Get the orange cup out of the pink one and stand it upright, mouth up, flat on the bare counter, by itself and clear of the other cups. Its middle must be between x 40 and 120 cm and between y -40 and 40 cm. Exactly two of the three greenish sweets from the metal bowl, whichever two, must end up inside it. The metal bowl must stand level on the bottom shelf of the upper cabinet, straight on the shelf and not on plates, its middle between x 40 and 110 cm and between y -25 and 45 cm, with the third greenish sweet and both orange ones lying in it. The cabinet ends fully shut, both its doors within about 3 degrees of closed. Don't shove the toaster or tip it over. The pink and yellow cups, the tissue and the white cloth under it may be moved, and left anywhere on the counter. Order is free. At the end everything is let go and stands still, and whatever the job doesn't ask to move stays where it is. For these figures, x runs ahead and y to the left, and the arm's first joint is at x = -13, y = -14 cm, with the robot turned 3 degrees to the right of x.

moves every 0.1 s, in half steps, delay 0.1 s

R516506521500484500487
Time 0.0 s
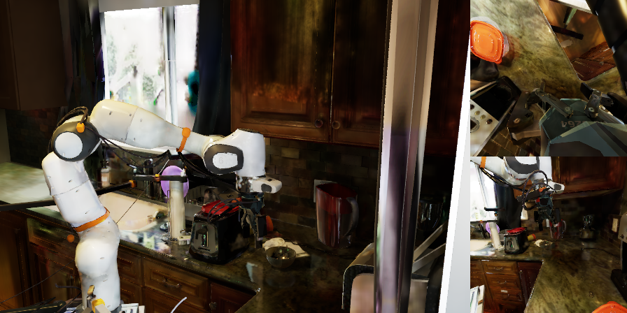C513 R512639554503600496462505593088e393554546

R531514545499468498487
R543518557499462498489
R541518552500464500500
R538512546500464500500
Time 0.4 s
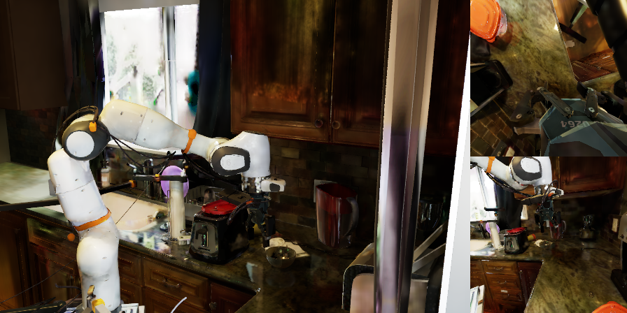C513 R518642563504600496442506581075e399554547

R538514551499464498500
R539516553499464498500
R538516551499462498500
R540514550500464500500
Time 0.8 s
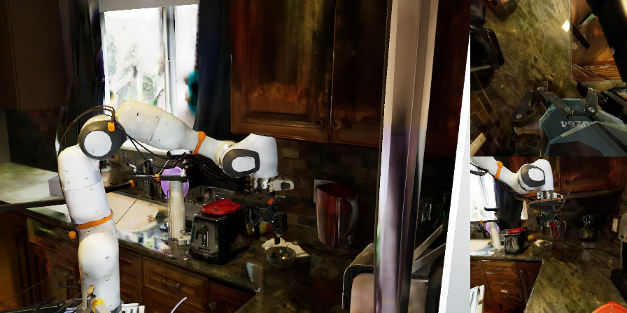C513 R526645574506600497421507561075e408554549

R539514553500464500500
R539514553500464500500
R539514553501464497500
R538514551501464497500
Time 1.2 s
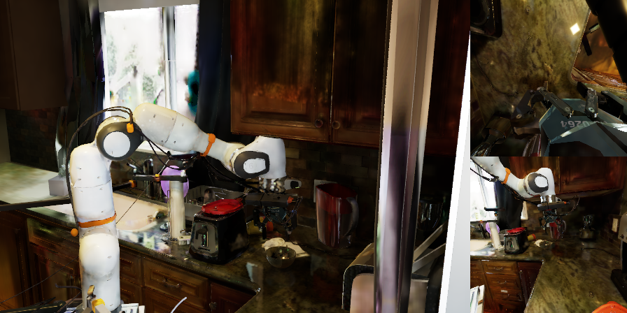C513 R534648585508600498407508537075e417556553

R538516551500464500500
R539516553500462500500
R540514555500462500500
R539514553499464498500
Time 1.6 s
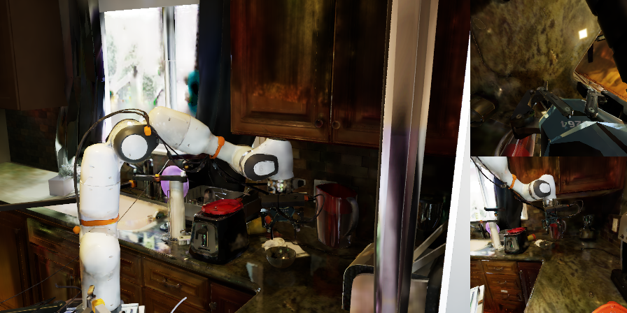C513 R542652596509600500401509509075e426559557

R539514553499464498500
R537516554499464498500
R536514556499464498500
R529514561500466496500
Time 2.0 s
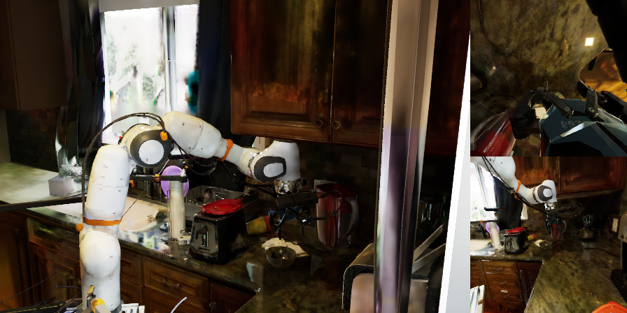C513 R549655608510600502402510481075e435563562

R526514563499468494500
R519516562499470494500
R518516564499472494500
R514516566499472492500
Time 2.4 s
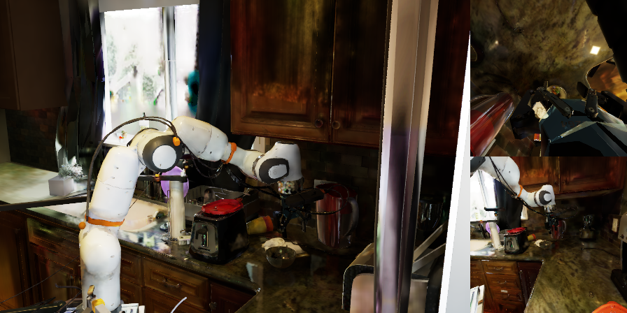C513 R554659621513599504410514458075e441567566

R512514567499474492500
R508512567499476492500
R509512564499476492500
R505514566500478489500
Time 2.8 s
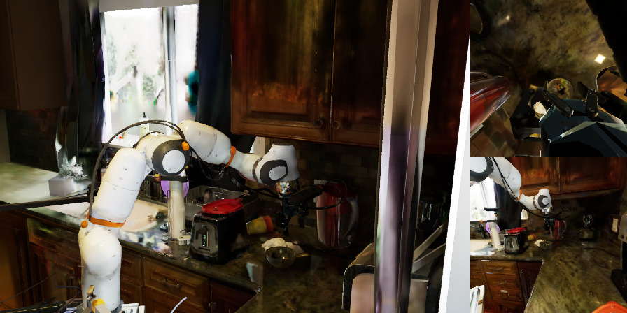C513 R555662636518598506421518441075e445571571

R502516569500478489500
R501514567500478489500
R501514567500480491500
R502512565500480491500
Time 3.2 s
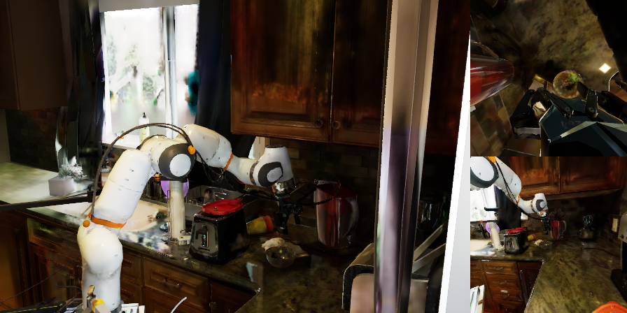C513 R555665650524597510434523428075e447575575

R501514565498480490500
R500512568500480489500
R500514570500480489500
R501514565500480491500
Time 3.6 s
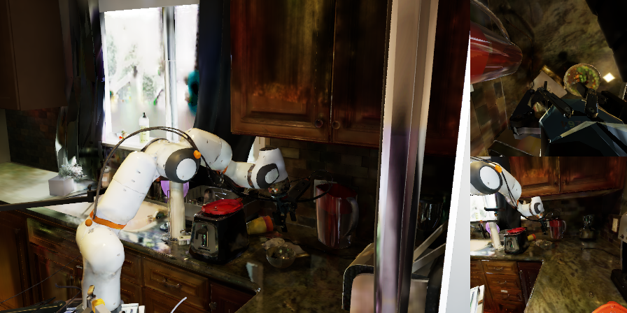C513 R554668665529595513448527419075e449579580

R501514567500480491500
R500512568500480491500
R497512567500480491500
R493512567500480491500
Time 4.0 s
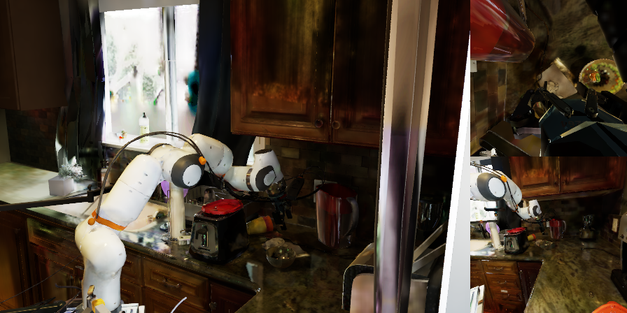C513 R554671679532593518463530412075e451584586

R490510566499478494500
R485510566500478496500
R483510565501478497500
R477512563499476498500
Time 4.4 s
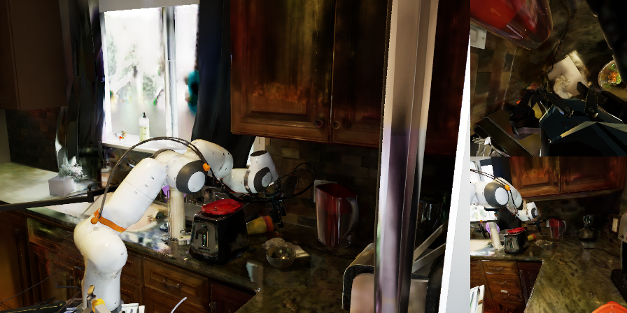C513 R550673693533591524480531407075e453590591

R473510562500476500500
R470508560501478502500
R466508557500478504500
R459508555500476504500
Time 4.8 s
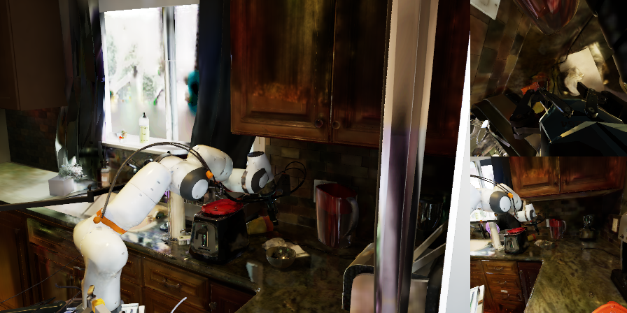C513 R544676706528591529496531405075e454597595

R457508556501476506500
R457506552501476506500
R459506551499476507500
R476502530500488504500
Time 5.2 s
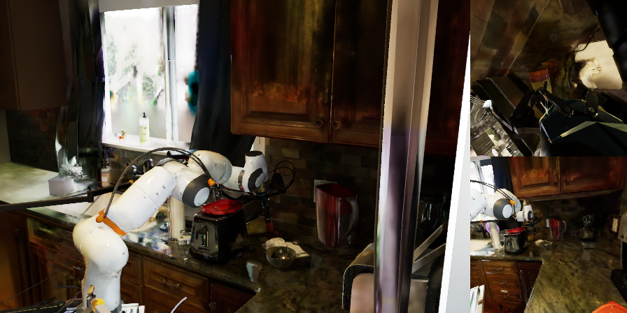C513 R534678717519592533513531406075e455603599

R478502529500490504500
R477502528500486504500
R472504535500486504500
R485502520499492503500
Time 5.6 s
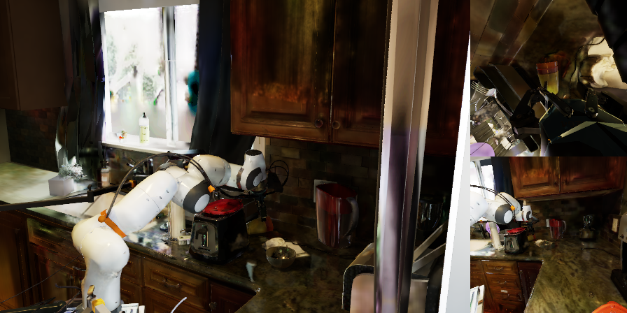C513 R529678724513593534521531407075e454608603

R489502514499494503500
R489500514501492502500
R487502519501492502500
R489502514501494502500
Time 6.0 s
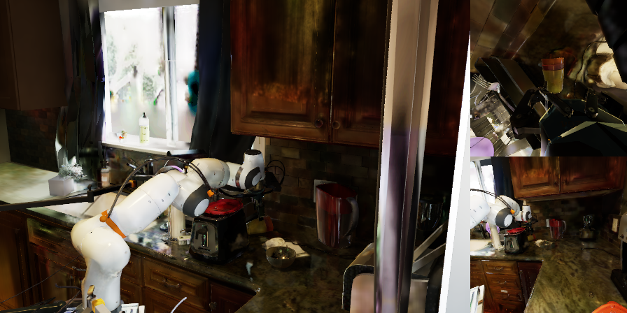C513 R526679727510593535526531409075e453612606

R491500510499494503500
R491500510
R489500514501496502500
R489502514501494502500
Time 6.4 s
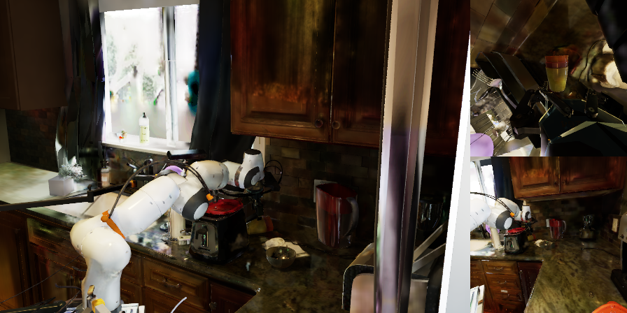C513 R524679730507594535529531409075e452616608

R496500506
hold
hold
hold
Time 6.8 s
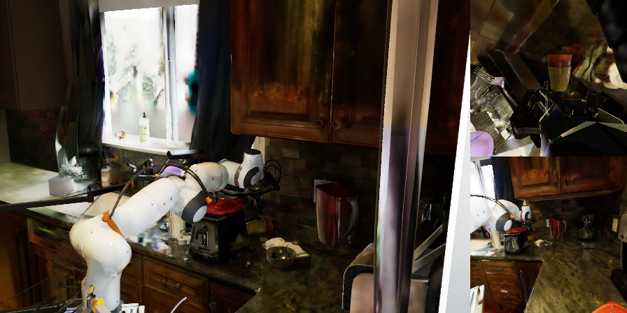C513 R523679731506594535530531410075e452619609

hold
R488516503499504507500
R476534506499508512500
R475546509499508512500
R482542508500506509500
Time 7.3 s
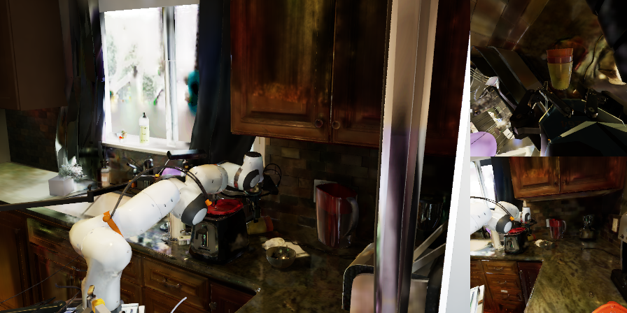C513 R519684731502594534525532409075e451621610

R494524505501504506500
R497520503
R497522503
R497526503
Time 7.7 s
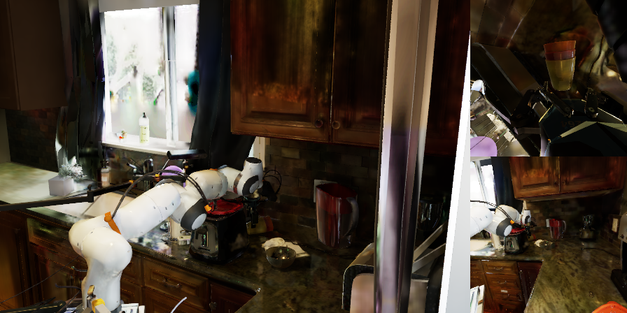C513 R517690732499594533522533408075e451626612

R502522504
R503514503
R503510503
R501514502
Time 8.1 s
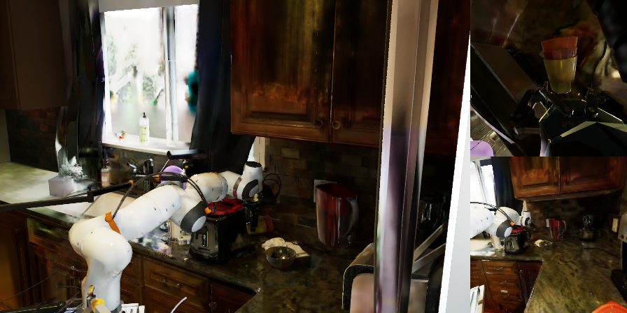C513 R517694733499594534522533408075e451628612

R501516502
R503514503
R503508503
R502502499499500498460e500496500
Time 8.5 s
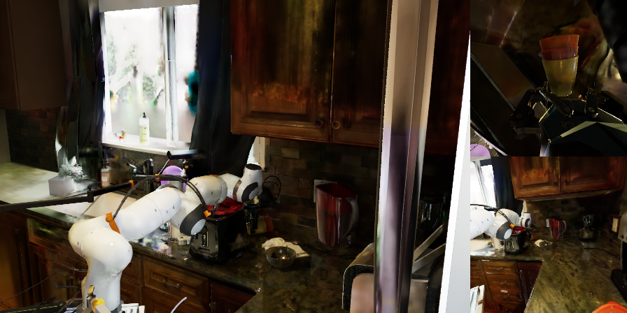C513 R517697733499594534522533408075e450631613

R502498499499500498460
R500498500500500500460
R500502500500500500460
R502502499500500500460
